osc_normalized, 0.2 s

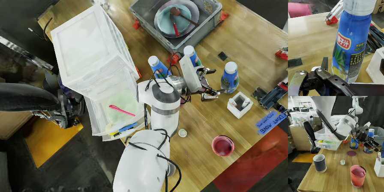R 786 -190 127, 33 -81 -48, -92 -38 1, 83. Camera 467 -203 979, 26 35 -90, 11 -94 -33

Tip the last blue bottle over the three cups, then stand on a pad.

[0.040, -0.094, -0.048, 0.000, 0.000, 0.000, -1.00]
